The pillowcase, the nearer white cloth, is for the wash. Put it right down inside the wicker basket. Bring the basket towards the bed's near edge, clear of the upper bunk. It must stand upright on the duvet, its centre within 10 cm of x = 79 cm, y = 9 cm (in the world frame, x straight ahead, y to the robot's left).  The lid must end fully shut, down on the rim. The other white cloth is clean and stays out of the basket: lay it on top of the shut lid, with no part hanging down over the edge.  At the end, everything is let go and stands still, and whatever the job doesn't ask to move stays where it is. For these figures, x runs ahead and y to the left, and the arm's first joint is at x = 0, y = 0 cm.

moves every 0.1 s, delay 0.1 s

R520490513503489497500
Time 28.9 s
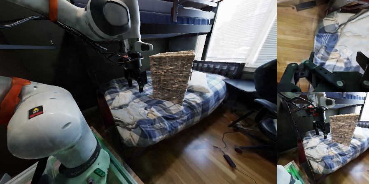C527 R493548347499600502437498578088e407463264

R540479526506478494500
R558469537508469491500
R569464543508465490500
R573464546507463490500
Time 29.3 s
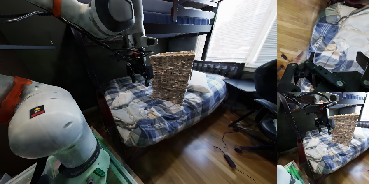C527 R504541355506599511420498560088e413460266

R575465547507463490500
R575465547506462490500
R576465548506462489500
R575464549507462489500
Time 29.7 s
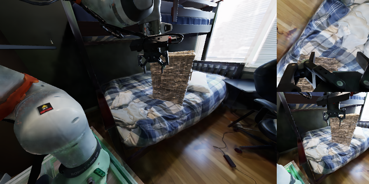C527 R524531367511597522404505527088e428454273

R575463551508462489500
R575463551509462490500
R575462551508462489500
R576462552508462489500
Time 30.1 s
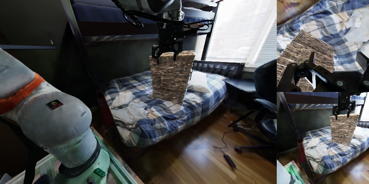C527 R544521379510593535401514491088e442451283

R576462552508462488500
R575465554507461488500
R576467555507460487500
R575476560507459486500
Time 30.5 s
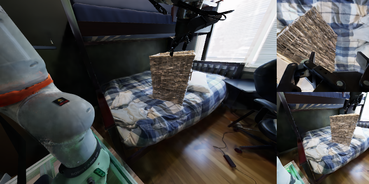C527 R560512390505588547411525463088e454452299

R575484564507458485500
R572498568507457485500
R567506566506460485500
R555505555505467487500
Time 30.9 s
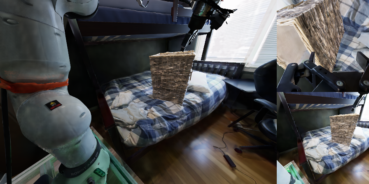C527 R579511407492583556437539433088e473464322

R540489542504478488500
R523468532504486488500
R507462520502491491500
R500473510501495495500
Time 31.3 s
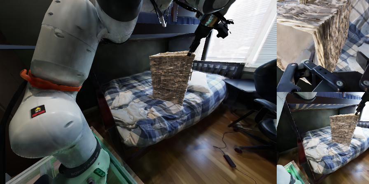C527 R589512416490582557453546425088e488477331

R501487503501497498500
R504497500
R504500500
R502500502
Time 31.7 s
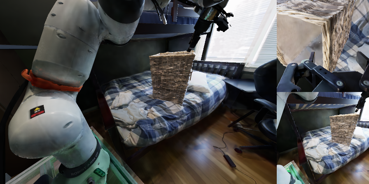C527 R589509416490582557455547424088e489478331

R500498503
R498496503
R498496502
R498497500
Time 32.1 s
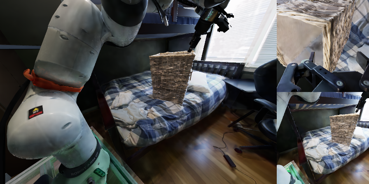C527 R590509417490582557456548424088e490480331

hold
hold
hold
hold
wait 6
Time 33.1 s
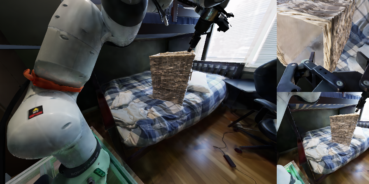C527 R590509417490582557456548424088e490479331

R498499500
R498498500
R499498500
R499499501
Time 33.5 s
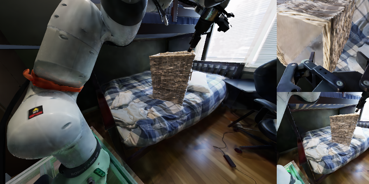C527 R590509417490581557456548424088e490479331

hold
R499501502
hold
hold
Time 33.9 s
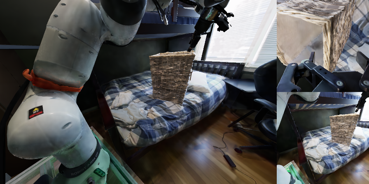C527 R589509417489581557456548424088e490479331

hold
R502500499
R502500499
R500508506500499501500
R498517513500498502500
R496525520500497503500
R497531523499497503500
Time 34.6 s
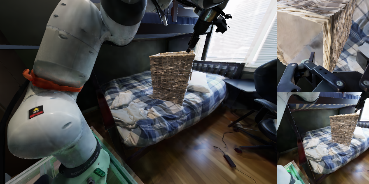C527 R587511419487581557456547423088e490480332

R499535525499498502500
R501535525
R503534526
R502533525
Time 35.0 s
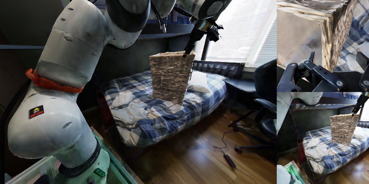C527 R585520426483581556457545422088e491482334

R502529522
R502525518
R504517512501500499460
R505510507501500499460
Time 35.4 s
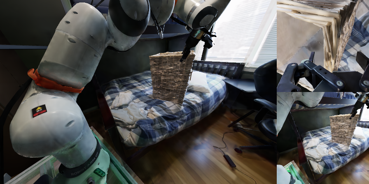C527 R584527430483581556457545422087e490484337

R506505504501501499460
R507503503500501499460
R507503503500501499460
R505504502500500499460
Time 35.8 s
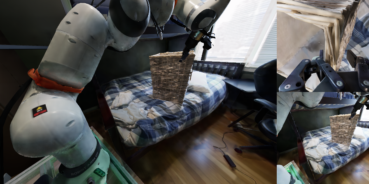C527 R584527432484581557457546423050e490484337

R503508499499500500460
R501510497498499501464
R501510497498499501464
R501510497498499501464
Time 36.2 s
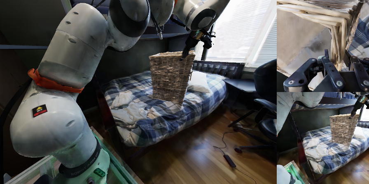C527 R585526433485580558457548423036e490484337

R501510497
R501510497
R501510497
R501510497
R501510497
R501510497
R501510497
R501510497
R501510497
R501510497
R501510497
R501510497
R492512481492497503490
R484513465487495506490
R475514450482493508490
R468515438479492511465
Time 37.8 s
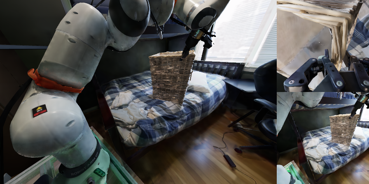C527 R584526430484582556458545421033e490483337

R462514443480488508468
R459511451482485505471
R454507466487481500474
R447502475491476496473
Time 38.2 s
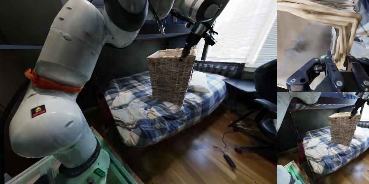C527 R576526417476588541464531412027e487479334

R437496483495479493473
R428493488497482491471
R424494486499492493471
R421497479499500495470
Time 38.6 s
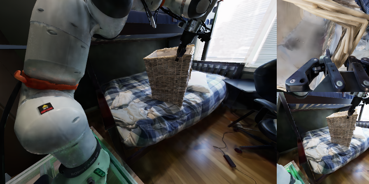C527 R565523417480591536476531408030e477469330

R423502473500508500490
R425505469501515505490
R427507471501519507490
R429507476502521507490
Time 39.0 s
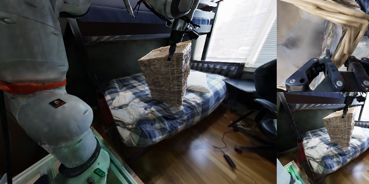C527 R551522412488592538464532412029e461457318

R429506483502521507490
R428505490502521506490
R427504496503520505490
R428503501503520504490
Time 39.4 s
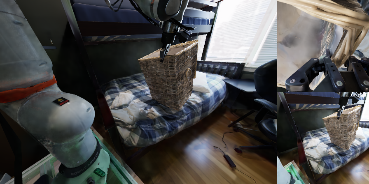C527 R538523407493590542441531425029e451451302

R433503506503520504490
R438503510503520504490
R470500512500515506490
R501497513497509508490
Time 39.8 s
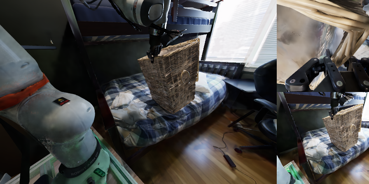C527 R523522408499589546424529441029e445450293

R529495515495503510490
R546493517493501513490
R555491519492502514490
R557490521491504514490
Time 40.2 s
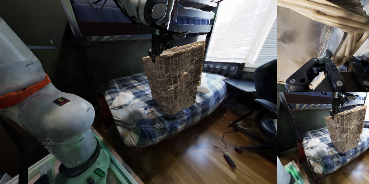C527 R534522410494589544417520448029e449451300

R553486522491507513490
R549481523492510513490
R547474524492508513490
R549467525493506512490
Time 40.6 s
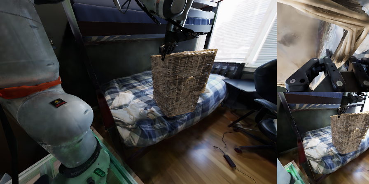C527 R548520412485591539411505456029e461456316

R556465527494505511490
R557466527495505510490
R548472524496503506490
R525475535498508501490
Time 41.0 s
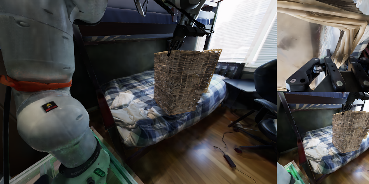C527 R559515413473589537409489461026e472464327

R499479546499514498490
R473484555501519499490
R463487557503523499490
R462491554504525498490
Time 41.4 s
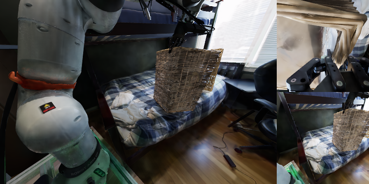C527 R557511425478589539404488475025e474467331

R463495549505526498490
R467496545504526498490
R471497544503527498490
R475497545502527498490
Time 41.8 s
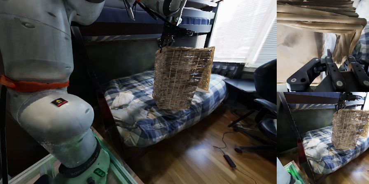C527 R546511440489588545401488499025e464462330

R478496548501527498490
R479497549501526497490
R480498549501526497490
R474506533502519494490
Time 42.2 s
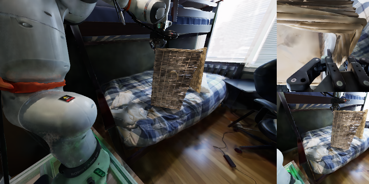C527 R537512454502588547403490523025e458461331

R467512518503513492490
R464519504504508490490
R463522493504505489490
R468522488504504490490
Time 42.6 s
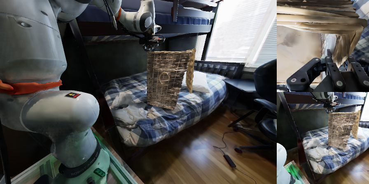C527 R525517461513587548405496532025e452458329

R474520486503504491490
R479519486503504491490
R478521489502503492490
R481518496502502494490
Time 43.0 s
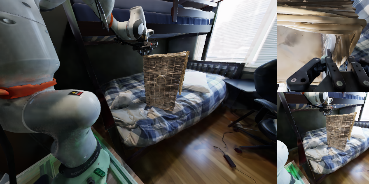C527 R518522457522584550407503536025e449455321

R486515501501501496490
R491513504499499497490
R494512507498499497490
R495511508498499497490
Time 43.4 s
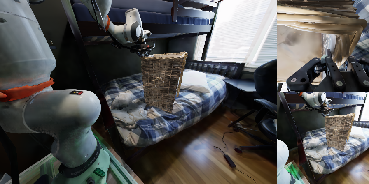C527 R515523455524583551407503538025e448453317

R495511509498499497490
R495511509498499497490
R496511509498499497490
R496510509498498497490
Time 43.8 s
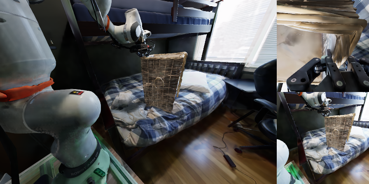C527 R515523455524583551408503538025e448453317

R496510509498498497490
R496510509498498497490
R495510503499499498490
R494509497
R492509491499499499490
R492507487500500500490
R493506490
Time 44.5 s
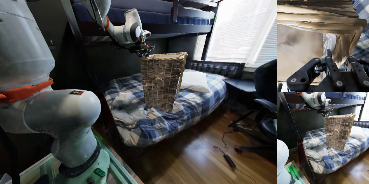C527 R514524453523583551407503538025e448453315

R495503495
R497500499500500499540
R497499499499500499540
R497497498499500499540
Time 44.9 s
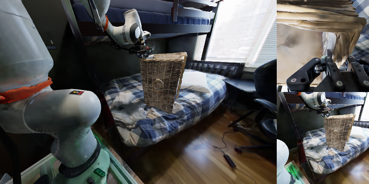C527 R513525451523583551407502538029e448452313

R498492496500500499540
R495471483500501499540
R490453471500502499535
R476447450496507503526
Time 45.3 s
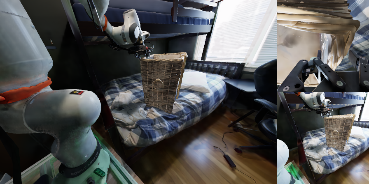C527 R511522450523582552407504537072e447452309

R464449433494511507516
R455461421491516510507
R452473415489520511500
R454492416488523511500
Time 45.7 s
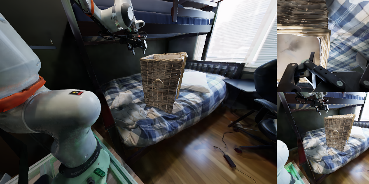C527 R498510433520588543411498546088e445450292

R457506419487524511500
R474537439488522509500
R490562457490520507500
R503581473491518506500
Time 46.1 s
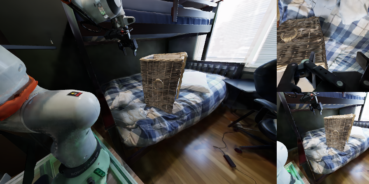C527 R484516414516595528422495562088e442451280

R508590482491517506500
R510591489492516506500
R509590493493516506500
R509589496494516506500
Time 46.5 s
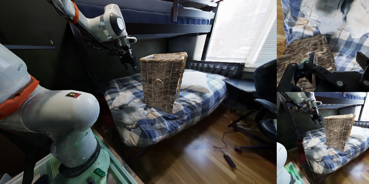C527 R484544407513598517431497572088e441451285

R508588496494516507500
R508588497494516507500
R509589497493516507500
R510590498493516506500
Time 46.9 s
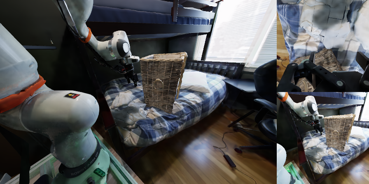C527 R483567404508599510439497579088e443450296

R511591498493516506500
R511587500494515505500
R512584501495513504500
R512575504496509502500
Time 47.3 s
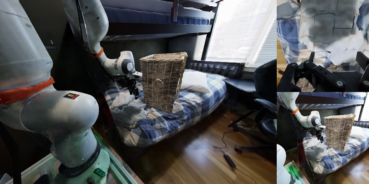C527 R483596400501600502451499587088e447454317

R512568507498506501500
R511545511499503500500
R511526513
R511510513
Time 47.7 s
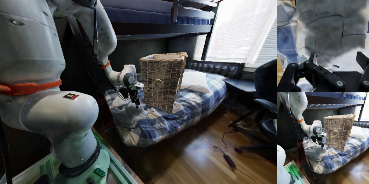C527 R483613399500600499454501589088e450459331

R510501513
R509498512
R509498510
R507500508
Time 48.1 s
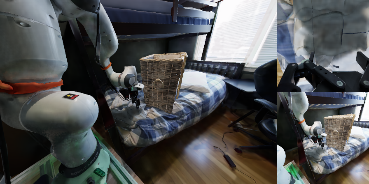C527 R484613401500600500455500589088e451460333

R505502504
R502503501
R499503499
R498501499
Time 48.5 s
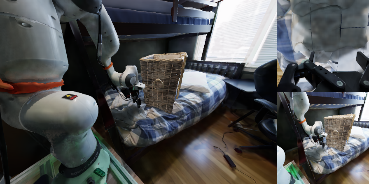C527 R486614402501600500455500590088e452461334

R498500499
R499498499
R500498499
R500498499
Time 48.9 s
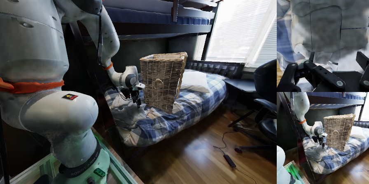C527 R486614402500600500455500589088e452461334

R500498499
R500498499
R500498499
R500498499
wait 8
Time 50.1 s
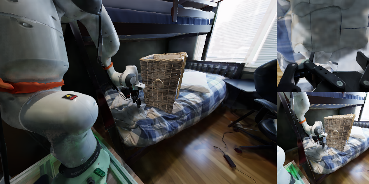C527 R486613402500600500455500589088e452461334

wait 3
R498503500
R497506501
R496508503
R495510505
R495512506
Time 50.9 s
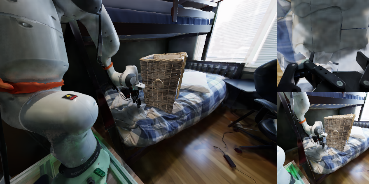C527 R486614402500600500455500589088e452461334

R495515507
R495517508
R496519509
R497519511
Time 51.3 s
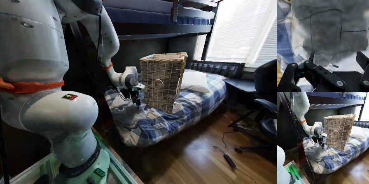C527 R484615401499600499455501589088e452461335

R498519512
R499519512
R500520512
R501520512
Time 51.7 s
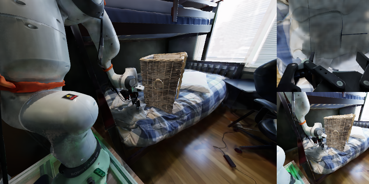C527 R483618401499600498455501589088e452463337

R501520512
R502520511
R502520511
R502521511
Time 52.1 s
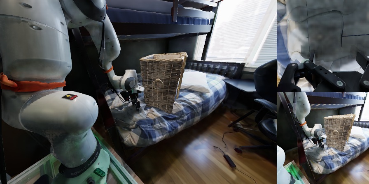C527 R483621401499600498456501590088e452464340

R502521511
R502521511
R502521510
R503520510
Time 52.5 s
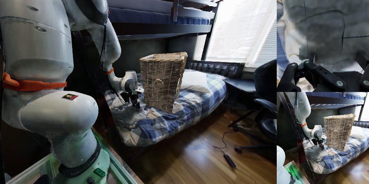C527 R483624402500600498456501590088e453466342

R503520510
R503521510
R503521510
R503522510
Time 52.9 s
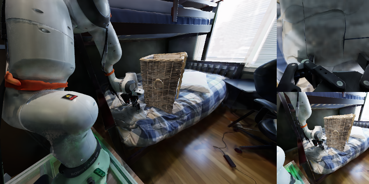C527 R483626402500600498456501590088e453467344

R503523510
R503524509
R503525509
R504526509
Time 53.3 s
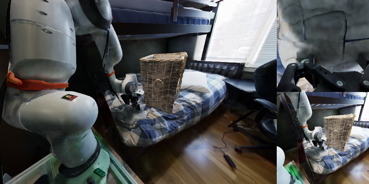C527 R483629402500600498456501590089e454469345

R503526509
R503523509502498500460
R503521510502499500460
R500500500500500500460
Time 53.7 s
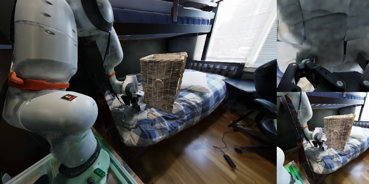C527 R483630400499600497456502590076e455469346

R500500500500500500460
R499504503500499500460
R498507505501499500460
R498510506501499499460
